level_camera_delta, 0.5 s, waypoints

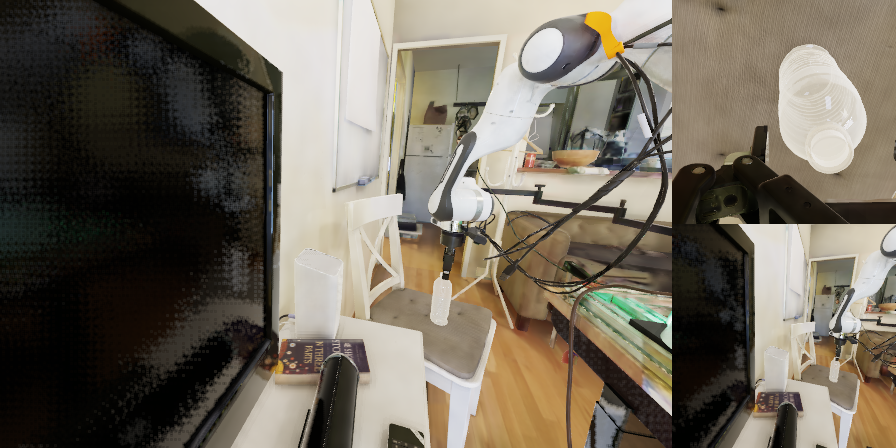R 413 395 859, 0 100 1, -43 0 -90, 76. Camera 445, 1 25 97, 100 -4 0

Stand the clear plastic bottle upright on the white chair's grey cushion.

R500421496499500500512
